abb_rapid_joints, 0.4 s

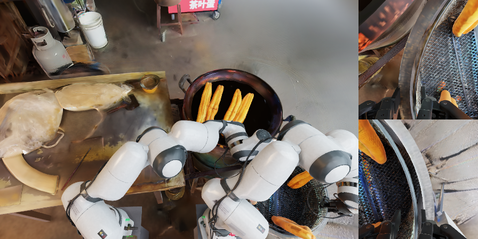R joints -45 38 -42 -118 42 135 -84, 40 -806 57, 7 7 -100, -53 -84 -10, 35. L joints -46 57 -31 -78 28 129 -51, 262 -443 57, -4 -6 -100, -52 -85 7, 35. Camera -116 -41 1182, 53 -3 -85, -3 -100 2
T_ROB_R: MoveAbsJ [-45.0,37.9,-42.2,-118.3,42.3,135.0,-83.6], vmax, fine, tool0;
T_ROB_R: g_MoveTo 35.3;
T_ROB_L: MoveAbsJ [-45.7,56.8,-30.6,-78.2,28.0,128.9,-50.6], vmax, fine, tool0;
T_ROB_L: g_MoveTo 34.9;

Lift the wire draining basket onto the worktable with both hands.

T_ROB_R: MoveAbsJ [-45.0,37.8,-42.2,-118.3,42.6,135.0,-84.0], vmax, fine, tool0;
T_ROB_R: g_MoveTo 0.0;
T_ROB_L: MoveAbsJ [-45.7,56.6,-30.6,-78.2,28.0,128.9,-50.6], vmax, fine, tool0;
T_ROB_L: g_MoveTo 0.2;
